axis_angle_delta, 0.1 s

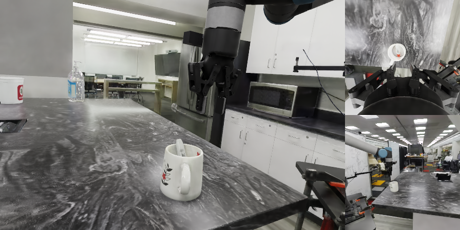R 498 65 215, 3 3 -100, -70 -71 -4, 45. Camera 464 529 283, 24 -95 -20, -96 -27 8

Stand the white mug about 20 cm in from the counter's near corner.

position: 6.6 2.8 -4.9; rotation: 0.75 -0.37 -0.55 0.8; gripper: 3.0
